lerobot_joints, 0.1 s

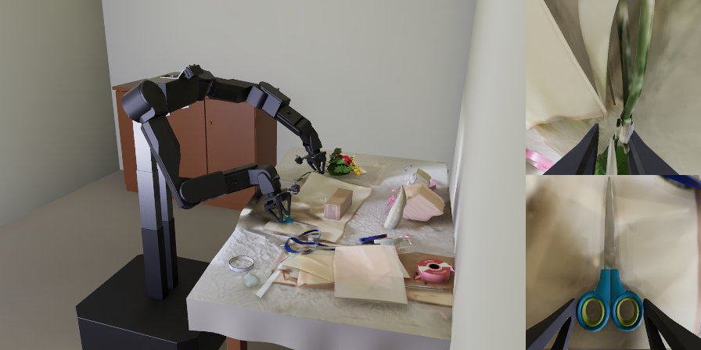R joints -32 9 50 -81 -22 -53 75, 495 -78 25, 42 -4 -91, -10 -99 -1, 65. L joints 65 -53 -92 68 -40 -38 22, 508 428 32, 35 -8 -93, -69 66 -31, 26. Camera 997 -1661 795, -33 88 -34, 94 35 0
{"right_j1.pos": -32.3, "right_j2.pos": 9.2, "right_j3.pos": 49.9, "right_j4.pos": -81.3, "right_j5.pos": -22.4, "right_j6.pos": -52.7, "right_j7.pos": 75.1, "right_grip.pos": 65, "left_j1.pos": 64.8, "left_j2.pos": -53.4, "left_j3.pos": -92.0, "left_j4.pos": 67.8, "left_j5.pos": -40.3, "left_j6.pos": -37.9, "left_j7.pos": 21.5, "left_grip.pos": 26}

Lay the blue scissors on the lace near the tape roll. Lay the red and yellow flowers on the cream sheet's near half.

{"right_j1.pos": -35.9, "right_j2.pos": 12.6, "right_j3.pos": 51.5, "right_j4.pos": -88.7, "right_j5.pos": -18.6, "right_j6.pos": -54.9, "right_j7.pos": 82.7, "right_grip.pos": 24, "left_j1.pos": 70.2, "left_j2.pos": -57.4, "left_j3.pos": -91.2, "left_j4.pos": 70.8, "left_j5.pos": -40.0, "left_j6.pos": -43.3, "left_j7.pos": 23.1, "left_grip.pos": 0}
